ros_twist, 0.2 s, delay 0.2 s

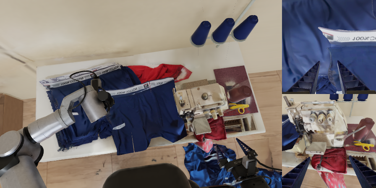R 141 -406 145, 90 12 -41, 13 -99 0, 94. L 411 130 78, 26 0 -97, 1 -100 0, 43. Camera 189 -27 978, 26 -4 -96, -14 -99 0

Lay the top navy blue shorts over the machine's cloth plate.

right_twist: {linear: {x: 0.000, y: 0.000, z: 0.000}, angular: {x: 0.00, y: 0.00, z: 0.00}}
right_gripper: {position: 0.095}
left_twist: {linear: {x: 0.000, y: -0.001, z: -0.020}, angular: {x: 0.00, y: 0.00, z: 0.00}}
left_gripper: {position: 0.043}
